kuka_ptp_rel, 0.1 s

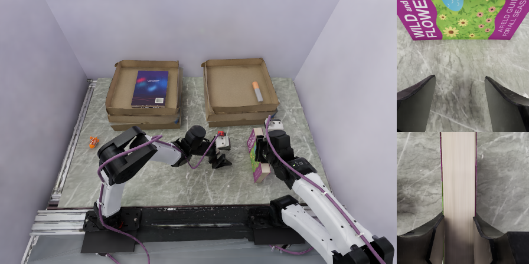R joints 18 45 29 -28 13 12, 235 -263 114, 74 0 -67, 1 -100 1, 28. L joints -51 117 55 41 37 12, 237 -142 67, 0 -96 -28, -100 -1 1, 63. Camera -122 7 858, 51 -3 -86, -2 -100 2

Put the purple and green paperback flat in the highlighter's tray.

R: PTP_REL {A1 -0.01, A2 -0.07, A3 1.98, A4 -3.06, A5 -0.43, A6 0.02}
R: GRIP(0.0)
L: PTP_REL {A1 0.58, A2 -1.63, A3 -1.80, A4 -0.36, A5 -1.27, A6 -0.64}
L: GRIP(62.7)
